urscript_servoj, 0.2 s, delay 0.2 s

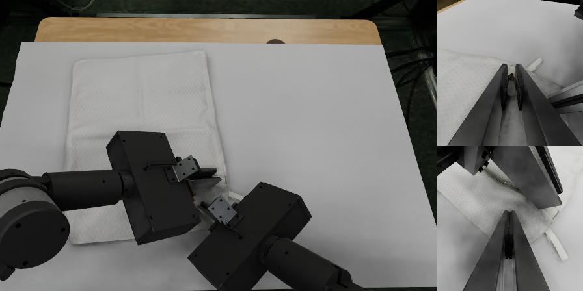R joints 144 -99 2 65 24 -45 -134, 482 61 20, 51 50 -70, 71 -70 1, 0. L joints -117 -94 127 -74 -42 55 37, 536 57 32, 30 -72 -63, -92 -39 0, 9. Camera 335 61 571, 44 -3 -90, -2 -100 3
servoj([2.5184, -1.7213, 0.0273, 1.1336, 0.4129, -0.7845, -2.3463]) # right
rq_move(255) # right
servoj([-2.0450, -1.6384, 2.2187, -1.2993, -0.7274, 0.9605, 0.6509]) # left
rq_move(229) # left

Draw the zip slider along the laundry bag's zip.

servoj([2.5317, -1.6409, 0.0628, 1.2723, 0.4334, -0.8661, -2.3529]) # right
servoj([-2.0348, -1.6454, 2.2268, -1.3094, -0.7125, 0.9518, 0.6348]) # left
rq_move(255) # left
